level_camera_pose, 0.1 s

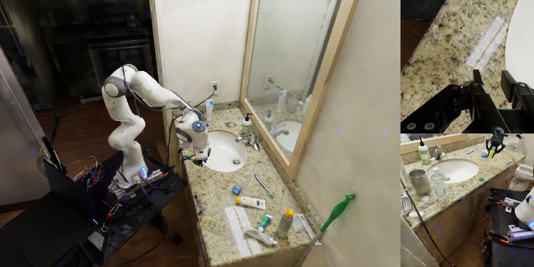R 13 1111 1052, 6 97 21, 67 -20 71, 30. Camera 1211, 0 64 77, 100 0 0
R503778513506597521567480571030

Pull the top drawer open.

R502775491503598522576484563030
